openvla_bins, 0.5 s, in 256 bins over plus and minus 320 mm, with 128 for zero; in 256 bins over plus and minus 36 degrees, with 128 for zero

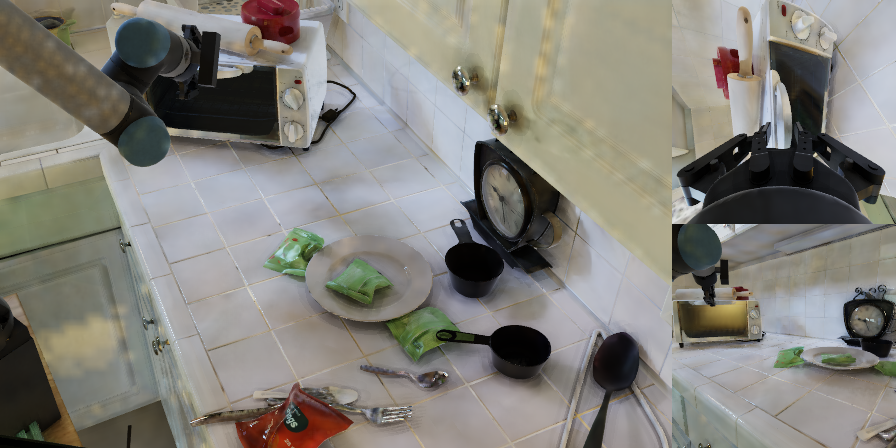R -259 -296 1493, 15 -5 99, -10 99 7, 38. Camera 903, -1 -78 -62

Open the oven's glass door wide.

128 129 131 128 128 129 91
